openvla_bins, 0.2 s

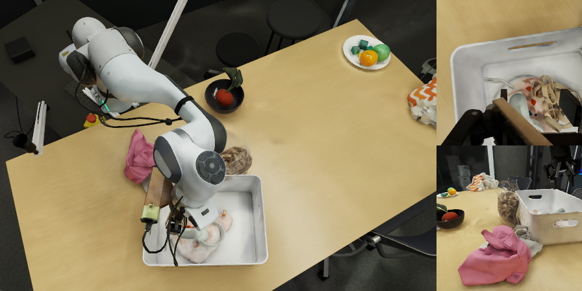R -138 211 863, -37 49 79, 10 -83 56, 62. Camera 1104, 0 -44 -90

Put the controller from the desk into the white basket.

done
